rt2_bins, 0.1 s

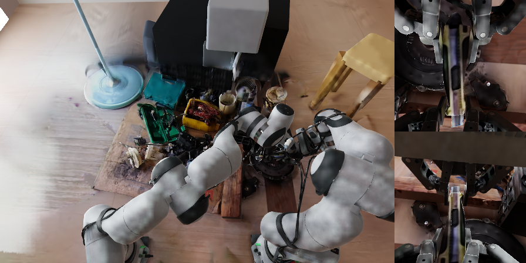R 389 -396 169, 2 75 -67, 100 -1 1, 36. L 391 -320 164, -8 1 -100, -100 1 8, 30. Camera -101 10 1187, 54 0 -84, -2 -100 -1

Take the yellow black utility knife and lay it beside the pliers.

0 128 128 128 128 128 128 255 128 128 128 128 129 128 239
